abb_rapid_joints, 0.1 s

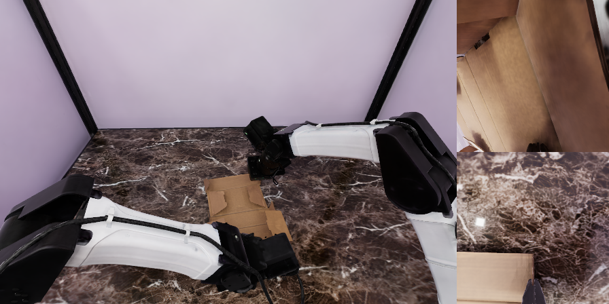R joints 43 130 100 -34 12 26, 443 -94 30, 46 10 -88, 17 -98 -3, 0. L joints -77 127 87 -33 -34 31, 194 -36 14, 59 -12 -79, -77 19 -61, 0. Camera -87 1 580, 76 0 -65, 0 -100 -1
T_ROB_R: MoveAbsJ [42.5,130.2,100.1,-34.1,11.9,25.6], vmax, fine, tool0;
T_ROB_R: g_MoveTo 0.3;
T_ROB_L: MoveAbsJ [-77.4,126.7,86.8,-32.8,-34.0,31.3], vmax, fine, tool0;
T_ROB_L: g_MoveTo 0.0;

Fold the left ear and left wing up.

T_ROB_R: MoveAbsJ [42.7,130.1,100.4,-34.8,11.8,25.9], vmax, fine, tool0;
T_ROB_R: g_MoveTo 0.0;
T_ROB_L: MoveAbsJ [-77.0,127.4,87.2,-33.0,-33.6,31.3], vmax, fine, tool0;
